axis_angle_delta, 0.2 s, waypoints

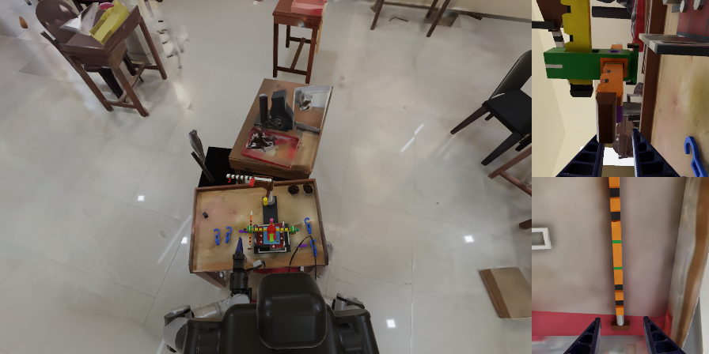R 139 -59 -165, 2 0 -100, -19 -98 -1, 36. L 401 152 109, 100 -9 0, 0 -7 -100, 24. Camera 51 19 1338, 50 -1 -87, -4 -100 -2

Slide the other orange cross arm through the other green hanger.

right position: 0.0 0.0 0.0; rotation: -0.04 -0.53 0.85 0.5
left position: 0.0 0.0 -0.1; rotation: -0.43 0.83 0.35 0.6; gripper: 2.5
